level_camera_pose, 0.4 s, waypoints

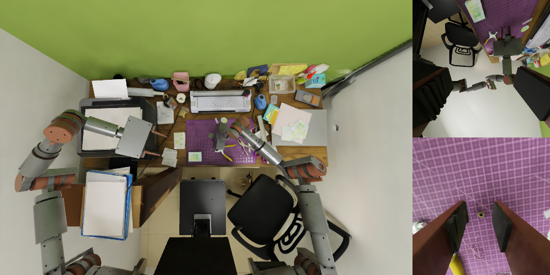R 55 863 82, -21 98 4, 16 0 99, 29. L -197 581 24, 77 57 -27, 33 0 95, 72. Camera 897, 0 100 9, 100 0 0
R514716270479598504516500599029 L451645256577557473533500595072

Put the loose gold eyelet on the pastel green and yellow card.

R516717272479598503517500599028 L451645256577558473533500595072
